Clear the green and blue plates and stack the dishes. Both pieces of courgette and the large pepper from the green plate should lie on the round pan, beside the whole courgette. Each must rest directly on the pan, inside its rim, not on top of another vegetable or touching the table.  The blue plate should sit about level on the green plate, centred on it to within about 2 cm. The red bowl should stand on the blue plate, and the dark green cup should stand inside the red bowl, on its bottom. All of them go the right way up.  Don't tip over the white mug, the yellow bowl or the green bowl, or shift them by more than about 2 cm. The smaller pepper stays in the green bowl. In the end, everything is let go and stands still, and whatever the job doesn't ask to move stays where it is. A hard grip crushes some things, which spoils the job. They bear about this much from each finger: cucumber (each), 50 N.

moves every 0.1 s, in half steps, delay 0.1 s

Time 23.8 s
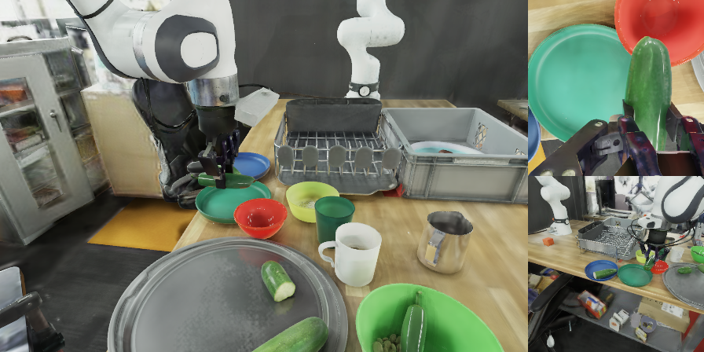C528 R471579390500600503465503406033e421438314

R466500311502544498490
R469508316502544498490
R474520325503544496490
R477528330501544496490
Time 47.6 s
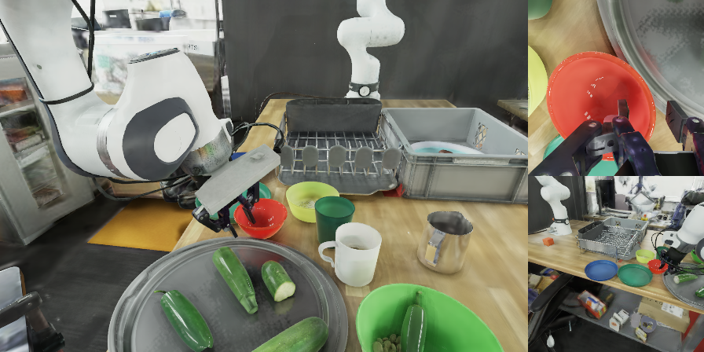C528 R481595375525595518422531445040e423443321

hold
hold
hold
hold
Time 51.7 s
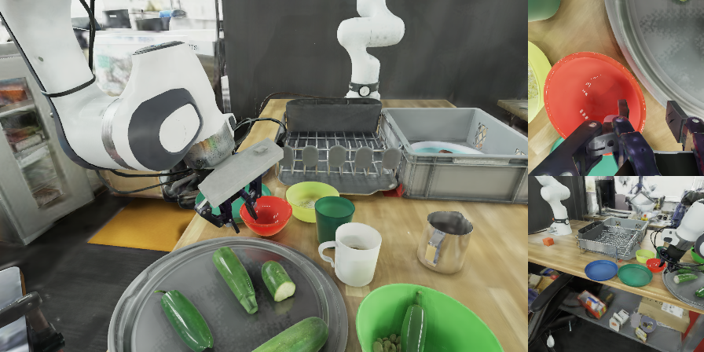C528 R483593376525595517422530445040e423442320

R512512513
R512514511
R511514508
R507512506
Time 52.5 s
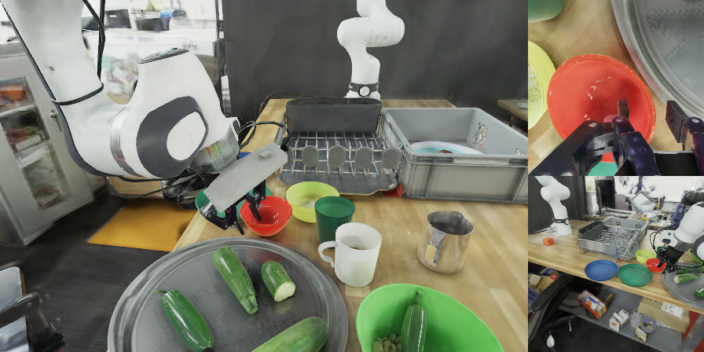C528 R485595377526595518422532445040e425445321

R496496501
R496496499
R496496499
R498496498
R498496498
R498496498
R498496498
R498496498
R498496498
R498496498
R498496498
R498496498
R496498497
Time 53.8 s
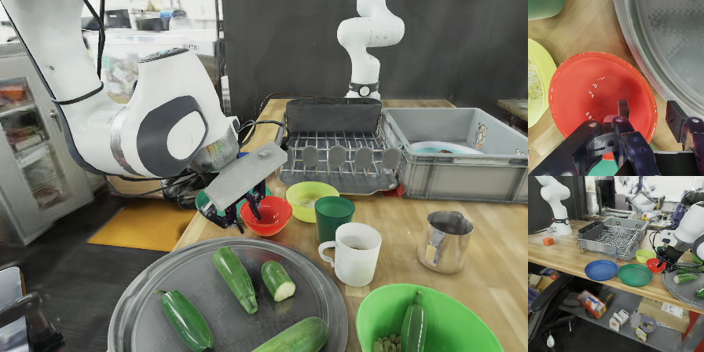C528 R485595378526595519423532445040e425445321

R496500497
R497500495
R497500495
hold
hold
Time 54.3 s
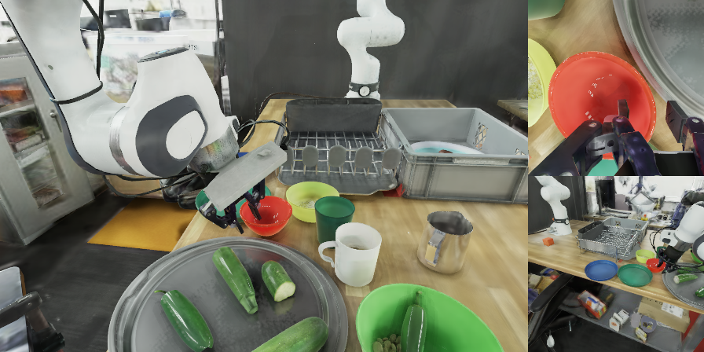C528 R484594378526595519423532445040e425445321

hold
hold
hold
R500500500498500502474
R500500500498500502474
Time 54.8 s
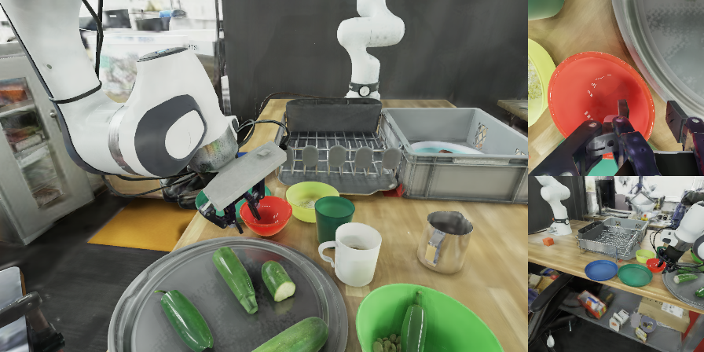C528 R484594377525595519422532445039e424444321

R500500500498500502463
R502500500498500500473
R502500502500500500483
R502500502500500500493
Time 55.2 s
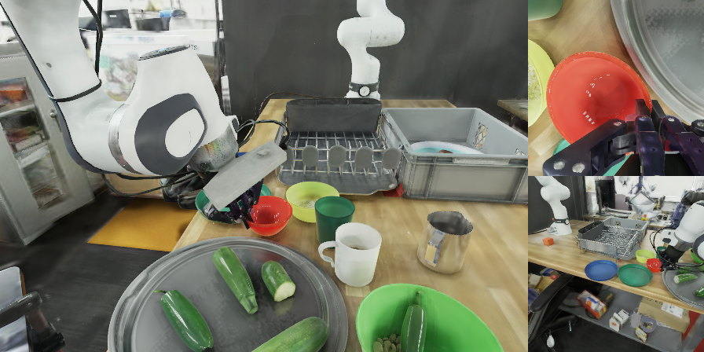C528 R484594377525595518422531445007e424444321

R502492502500500500494
R502482502500500500494
R501456504
R498432508
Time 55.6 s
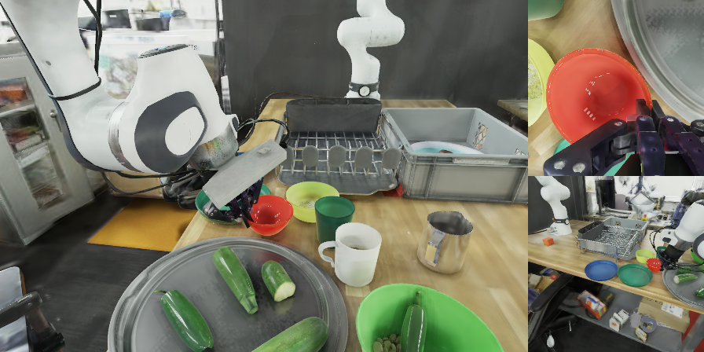C528 R484593377525595518422531445006e424443320

R496426507
R493430505
R490450500
R491468496
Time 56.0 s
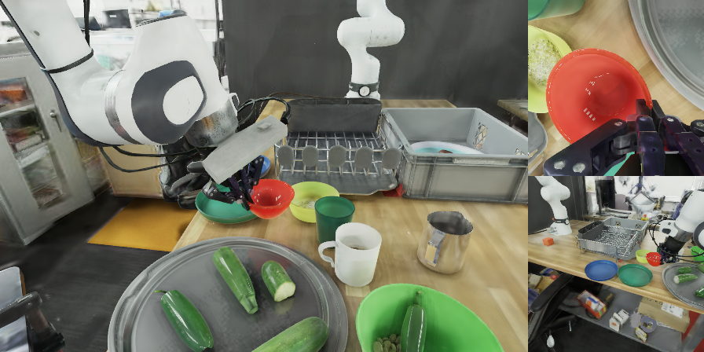C528 R485584380525595518422531445006e421438315

R491484494
R493494494
R495500497
R496500497
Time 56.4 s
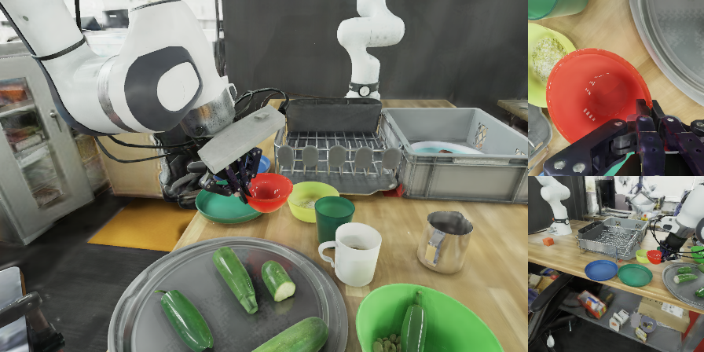C528 R484581379525595518422531445006e419436313

hold
hold
hold
hold
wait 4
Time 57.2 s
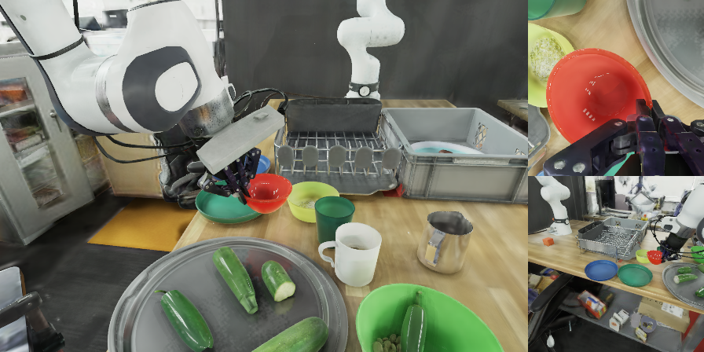C528 R483581379525595518422531445006e419435313

hold
R496494507
R493488513
R480480539
R466474562
R448474601
R437476634
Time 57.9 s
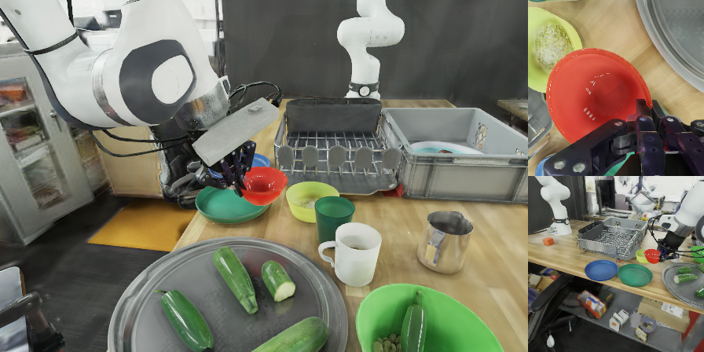C528 R480578384525595520423532444006e417435314

R440484659
R448494669496506499494
R463510676496506499494
R474528681496506499494
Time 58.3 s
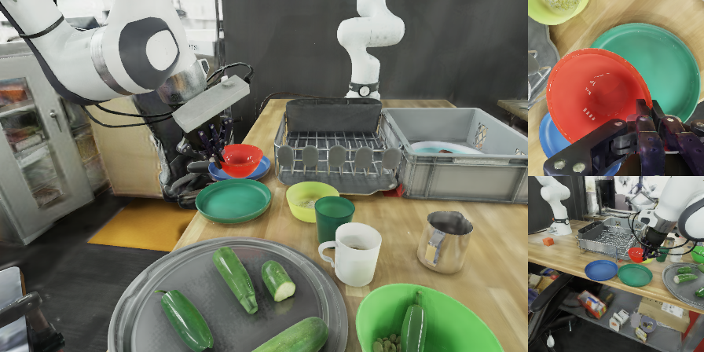C528 R468572406524595520424532443006e411436320

R488548683496506499494
R491560686496506499494
R498576673498508500494
R501586662498508502494
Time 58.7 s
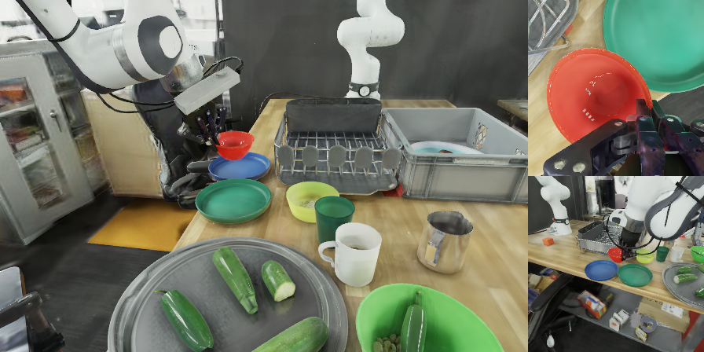C528 R464573430525595520424532443006e410445331

R505598630498506502494
R509602604498506502494
R507598571498506500494
R506588548498506500494
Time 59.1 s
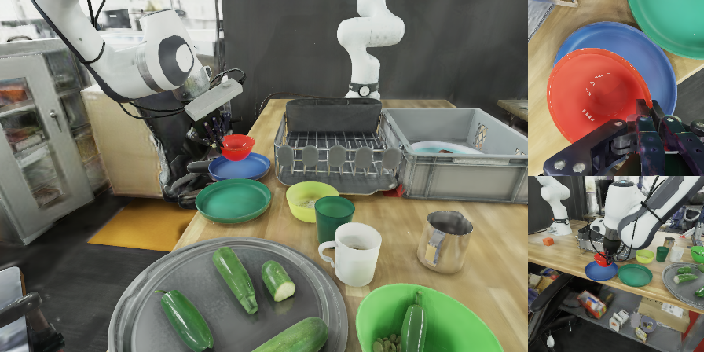C528 R464583446525595519424531443006e412458341

R501570533498506500494
R499552524
R498536520
R496526518
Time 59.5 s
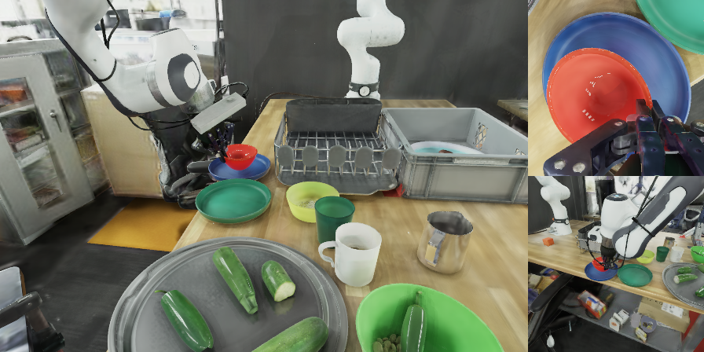C528 R465591449525595519424531443006e413466345

R495522515
R495522513
R496522509
R498518508
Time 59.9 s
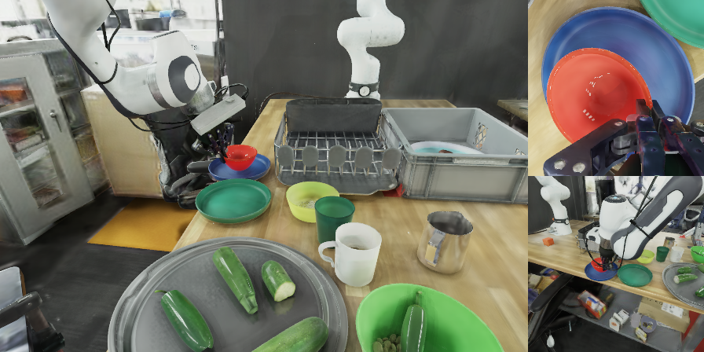C528 R464592450525595519423531444006e413468346

R501510504
hold
R501502496
R501502494
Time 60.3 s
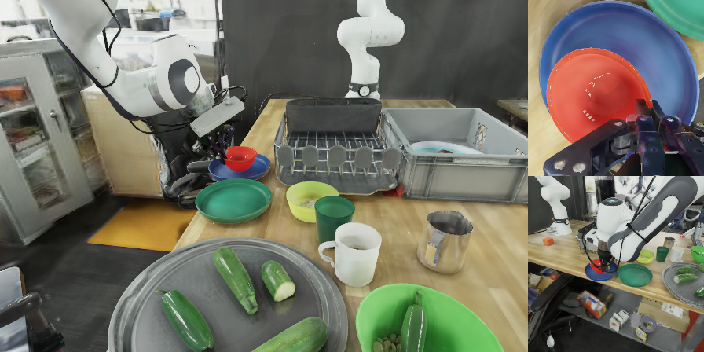C528 R464593451526595518423531445006e412470347

R499502494
R499502494
R499502494
R499502494
R499502494
R499502494
R499502494
R499502494
R499502494
R499502494
R499502496500500502514
R499502496500500502514
R499504496500500502530
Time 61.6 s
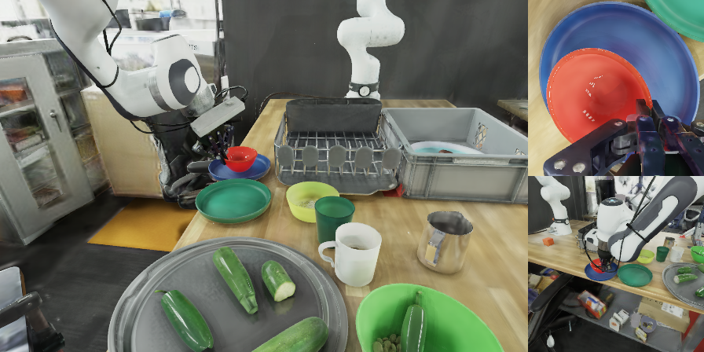C528 R464594451526595517422531445011e412470347

R499496504502498500520
R494480511504498501516
R490470510504498499510
R481446502502498500500
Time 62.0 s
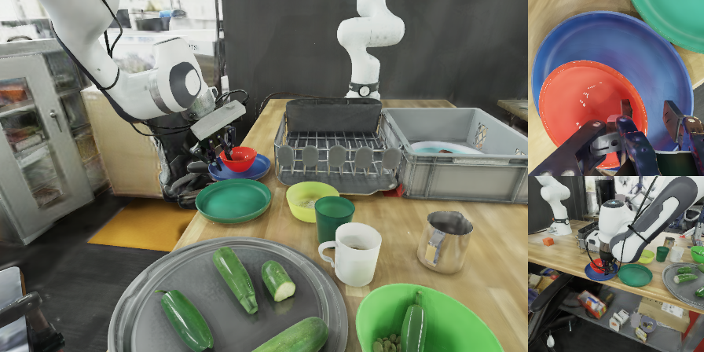C528 R464595449525595516422530445036e412470347

R473426490500498502500
R457428472497498505500
R442440453494498509500
R445476450492498511500
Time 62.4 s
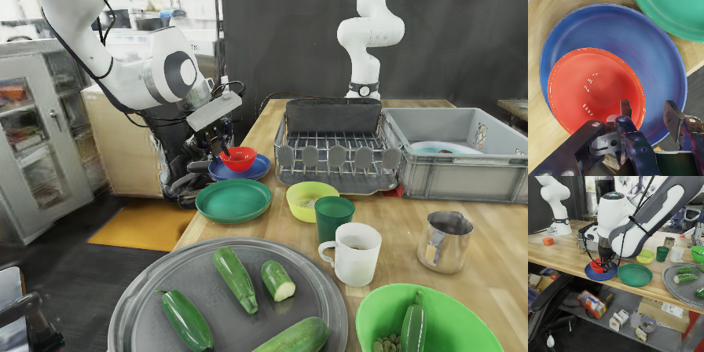C528 R461589449524596517422529445036e411465345

R453506451491498512500
R476538468492498511500
R495560485492498511500
R506562499496500507500
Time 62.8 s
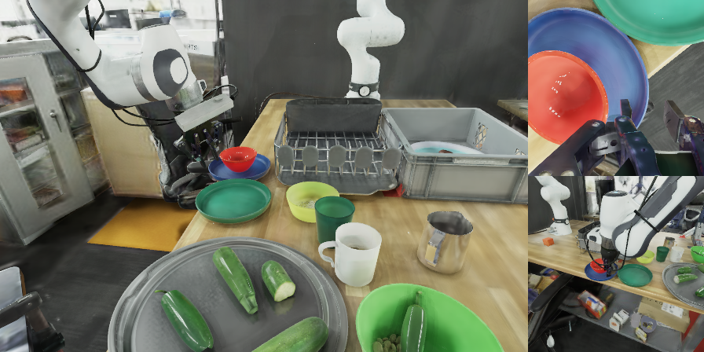C528 R455591443519597513420522444036e411462343

R510560512
R512544523
R508528528
R508514530
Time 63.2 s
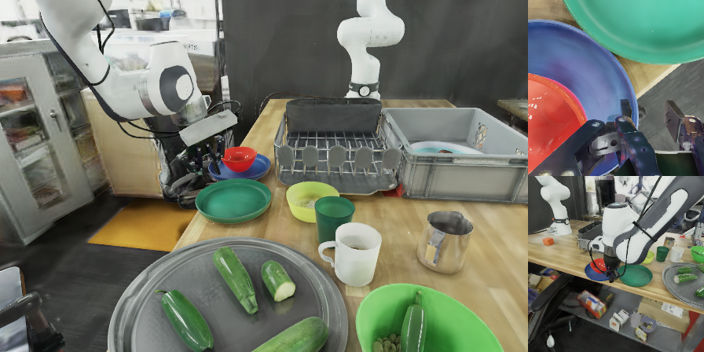C528 R455599440516598510419519444036e413466345

R506504528
R507498526
R507498524
R506498522
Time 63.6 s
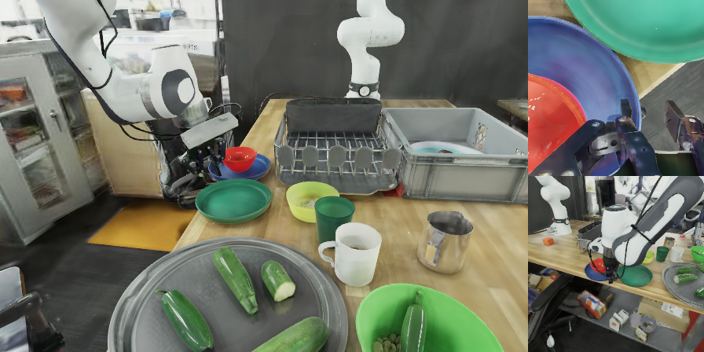C528 R456601441516598510419519444036e414468345

R506498522
R505500517
R503502513
R502502509
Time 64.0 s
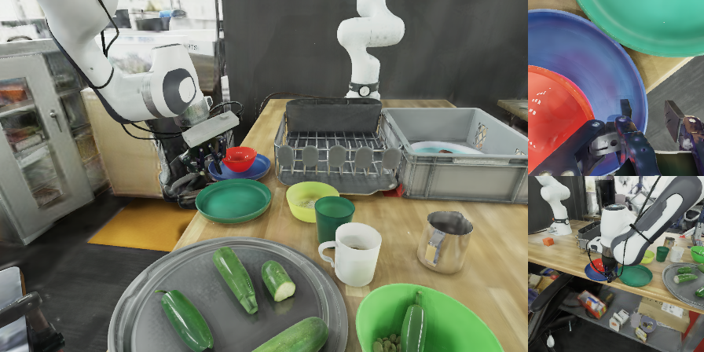C528 R456600443516598511420519444036e414469345

R501502504
hold
hold
hold
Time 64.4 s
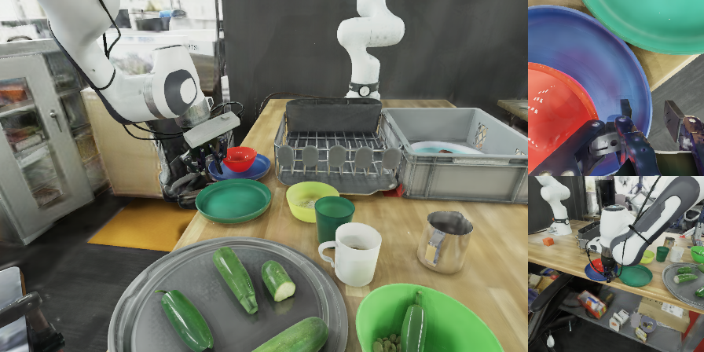C528 R456601444516598512420520444036e414470346

hold
R498498500500500500478
R498498498500500500478
R498498498500500500467
R500496498500500500477
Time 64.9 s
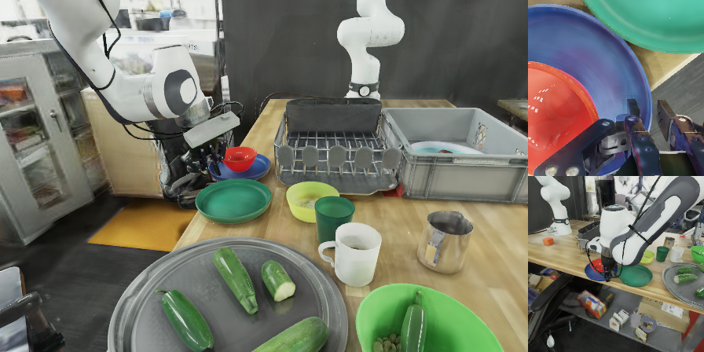C528 R456601444516598512420520444018e414470346

R500496498498500500487
R500496498498500500495
R500488498498500500495
R500480498498500500495
R498458491
R497436485
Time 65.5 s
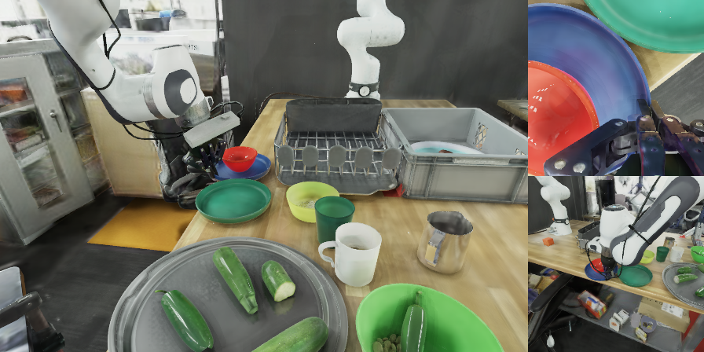C528 R456600444516598512420520444005e414469346

R495428476
R491430463
R490444459
R490458461
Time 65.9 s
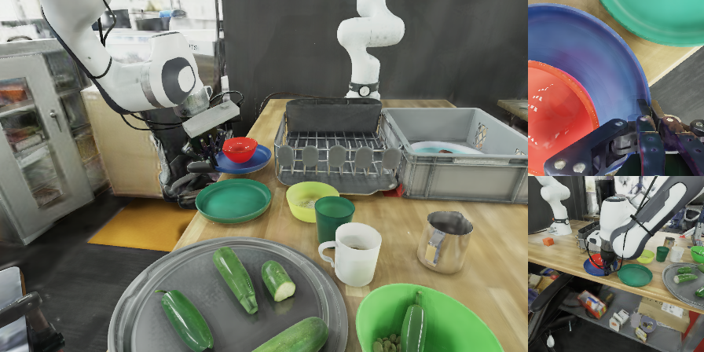C528 R457593445517598514420522444005e414465344

R489472467
R490480471
R491484476
R492486478
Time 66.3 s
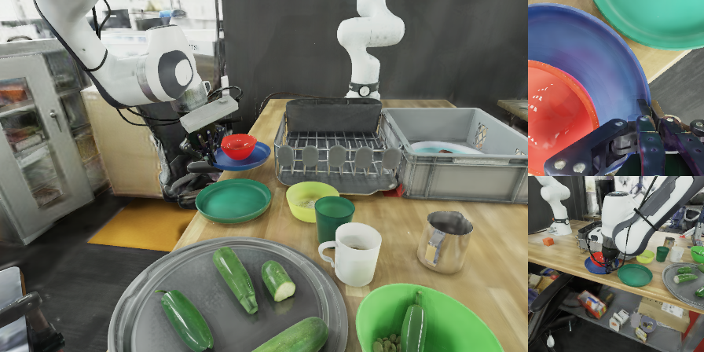C528 R457590443517598513420521444005e413462342

R494484478
R494484478
R495484483
R497488487
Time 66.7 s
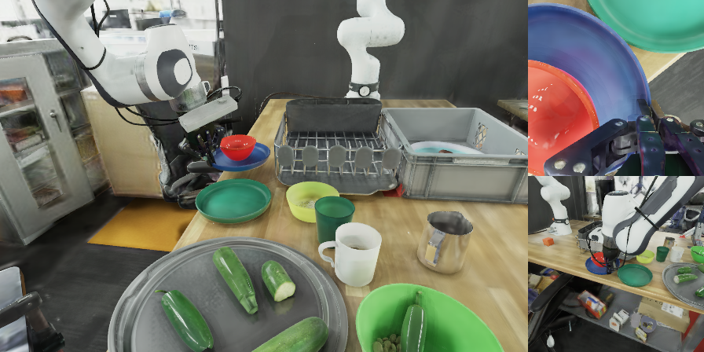C528 R456590442516598512420520444005e413461342

R498494491
hold
hold
R502504502
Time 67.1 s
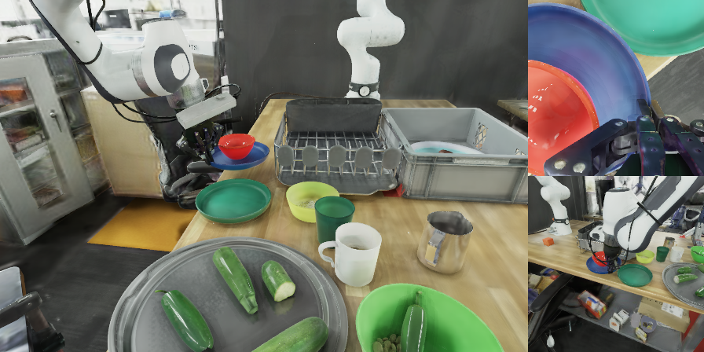C528 R455588440516598511420519444005e413459341

R503502505
R503502507
R503502507
R503502507
R503502507
R503502507
R503502505
R503502505
R503502505
R503502505
R501504504
R502504502
R502504502
R502504502
R502504502
hold
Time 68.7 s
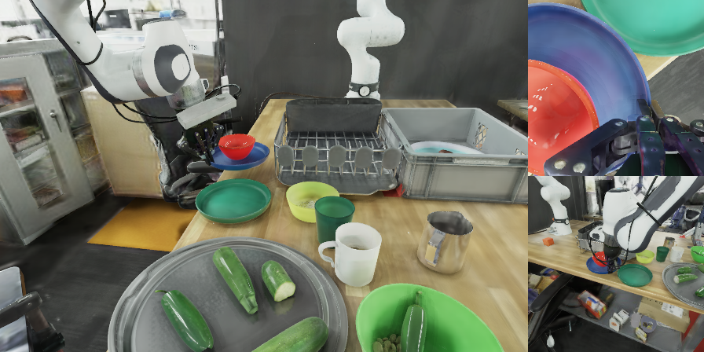C528 R456588440516598511420519444005e413459341

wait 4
R495498493
R491498486
R483498464
R474496441
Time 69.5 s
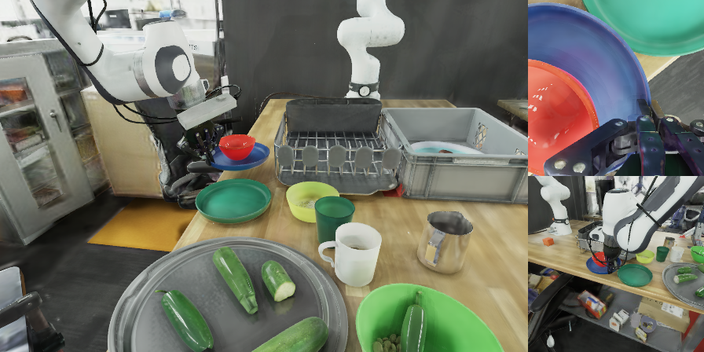C528 R456589440516598511420519443005e413459341

R468492407
R466484378
R474478353
R481474337
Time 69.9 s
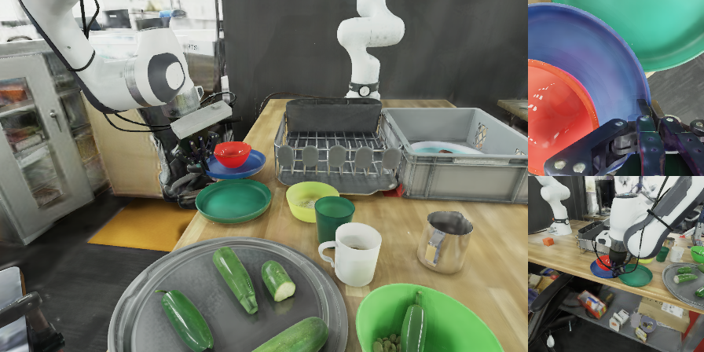C528 R453592432516598511421519442005e412455338

R494476335
R501478339
R507484360
R511488380
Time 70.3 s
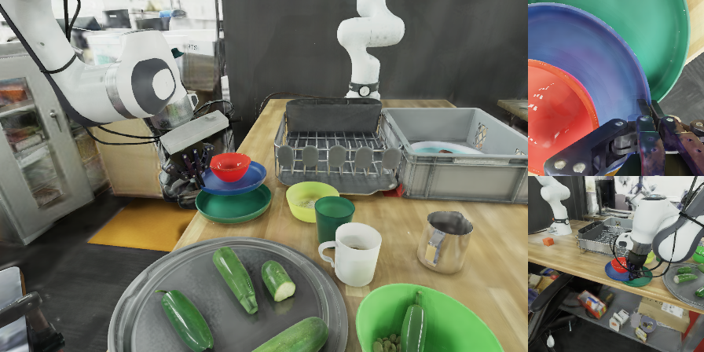C528 R453592412516598510421519442005e413447332

R508500414
R505508438
R498508461
R495506474
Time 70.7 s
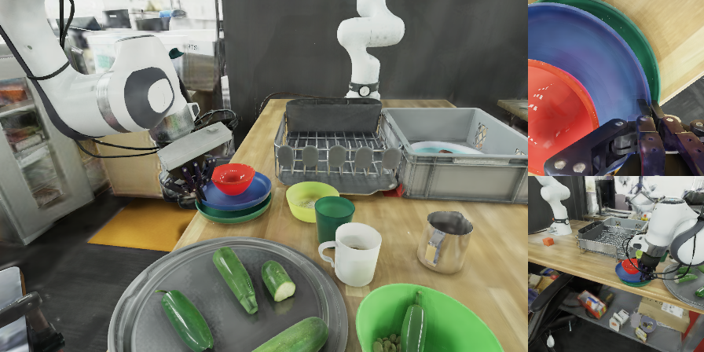C528 R456594401516598511420519443005e414444328

R494506478
R496510481
R496512481
R496514481
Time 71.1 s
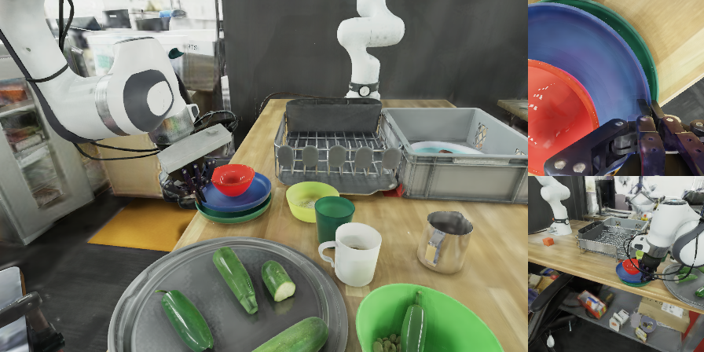C528 R456594401516598511420519443005e414444328

R496516481
R496516481
R496514481
R496512481
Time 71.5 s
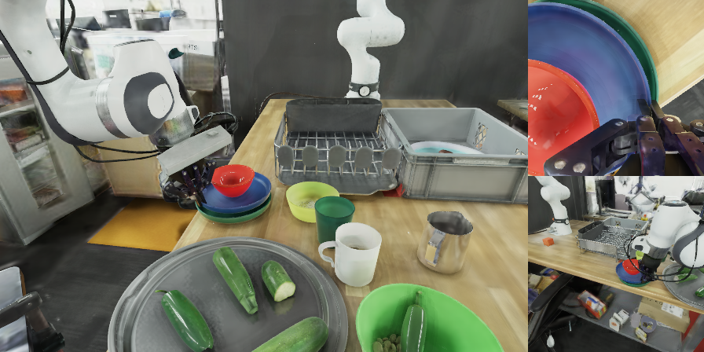C528 R456595401516598512420520443005e415445328

R496512481
R496512481
R496512481
R495510483
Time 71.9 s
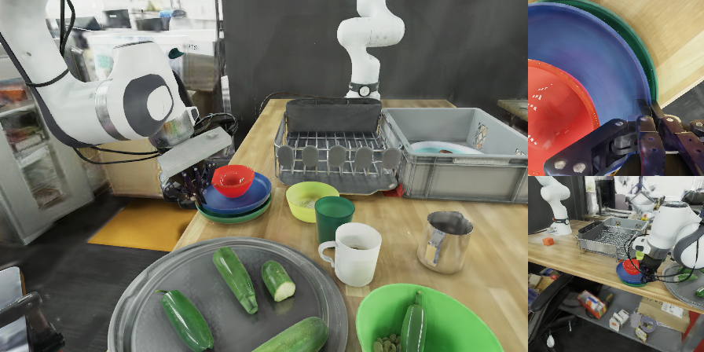C528 R456596400516598512420520443005e414445329

R496506491
R496500497
R496500497
R496500497
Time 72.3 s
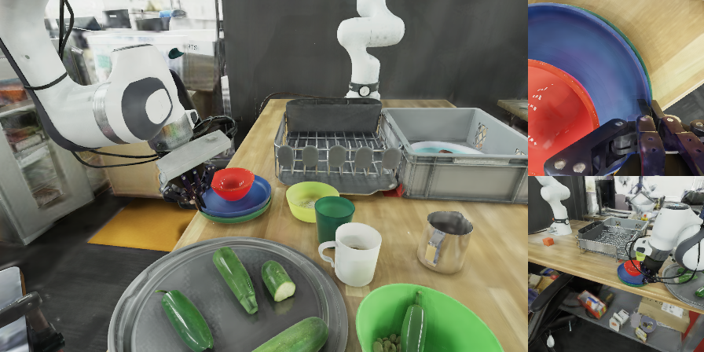C528 R456597399516598511420520443005e414445329

R496500497
R496500497
R496500497500500500515
R496500497500500500515
R496500497500500500514
R503494507
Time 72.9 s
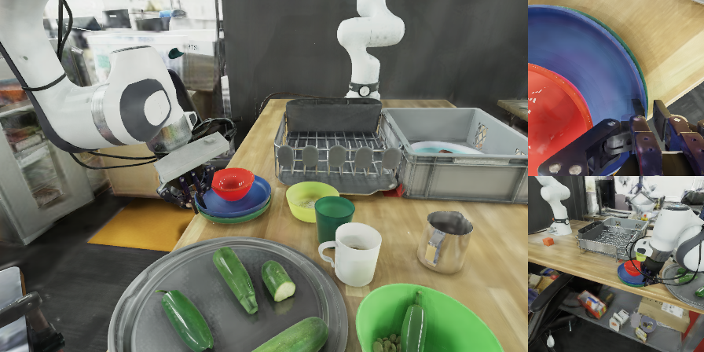C528 R455598397516598510420519443018e414445329

R506492511
R506492511
R506492511
R506492509
R506492509
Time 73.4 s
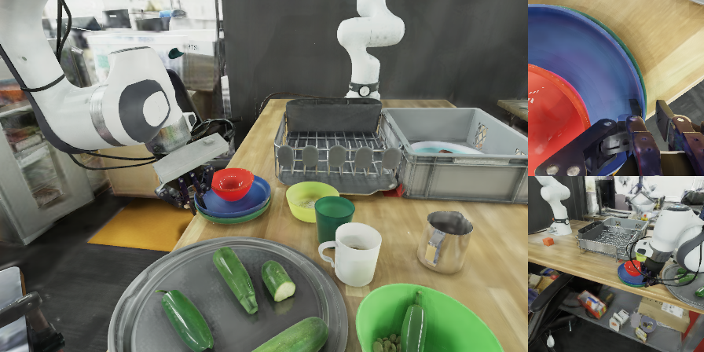C528 R454598397516598511420519443020e414445329

R505494505
R504496503
R502498500500500500516
R500498498500500500516
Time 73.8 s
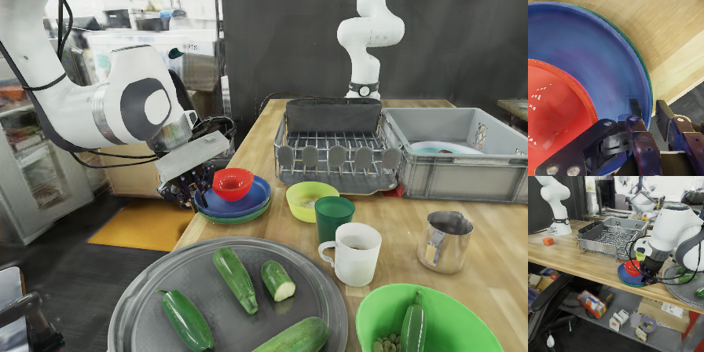C528 R455597398516598511420520444022e414445329

R500500498500500500513
hold
hold
hold
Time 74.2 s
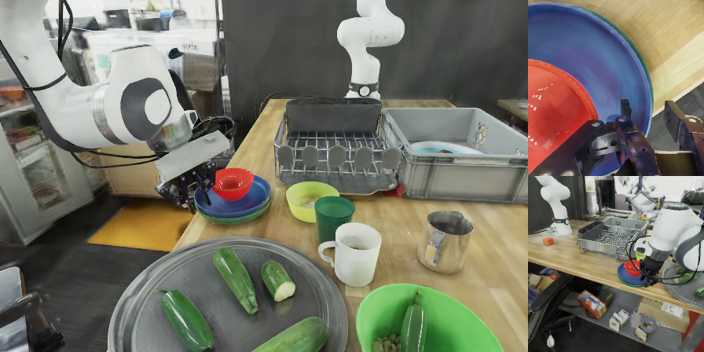C528 R455597398517598511420520443036e414445329

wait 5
R496490497
R495480497
R494446491
R489416483
R503392468497500504511
R516378452495500505511
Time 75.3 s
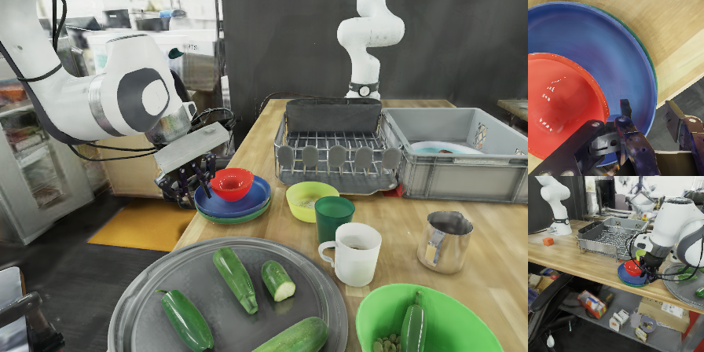C528 R456591399517598513420522444038e413441326

R557384434492498507510
R586396420492498507500
R617426412492498509500
R631450411492498509500
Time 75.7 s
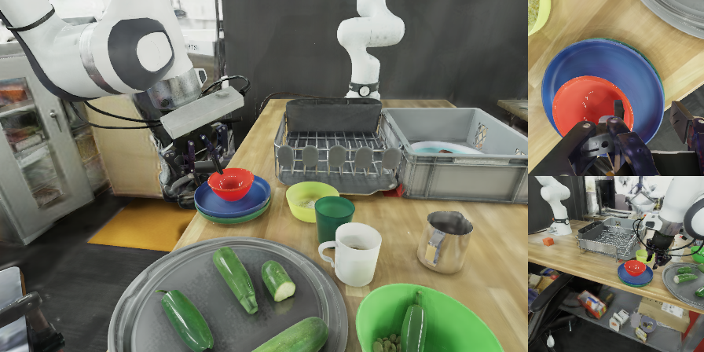C528 R467574392517598512419520444048e413433313

R642476418494496511500
R647492431494496511500
R645506445495496513500
R642518458497496514500
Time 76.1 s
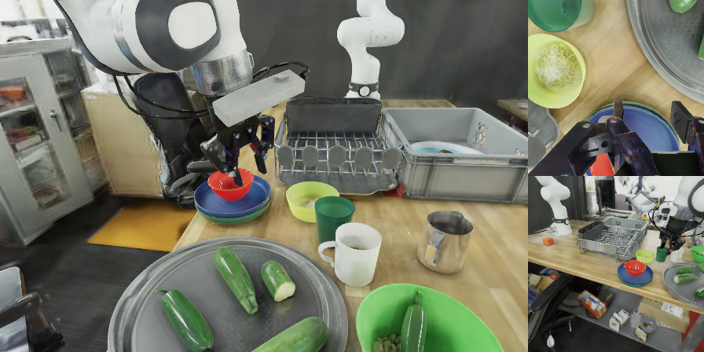C528 R490568377516598508419518444048e418431305

R622528473499496514500
R608534484499496512500
R581534495499496512500
R563530503500496510500
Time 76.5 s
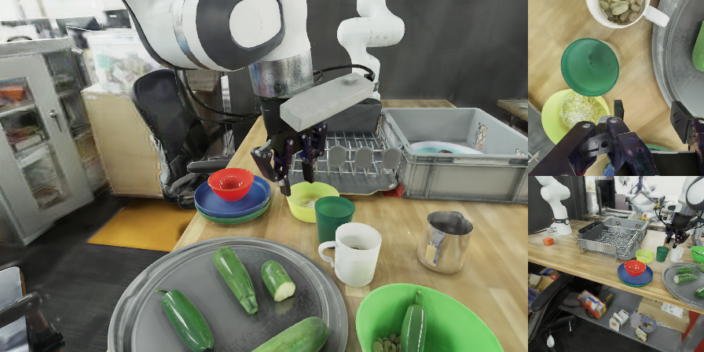C528 R510569368514599506419515444048e427436304

R539524510502496511500
R524518513502496509500
R511514515502498509500
R503512515502498509500
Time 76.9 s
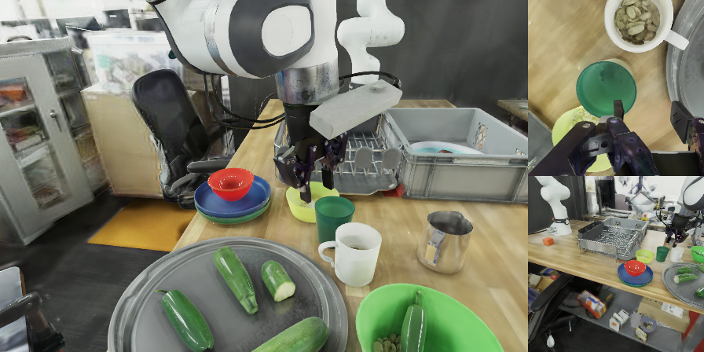C528 R517571366513599505419514443048e432439304

R497510516502498509500
R497510514502498509500
R495510513502498509500
R495512513502498509500
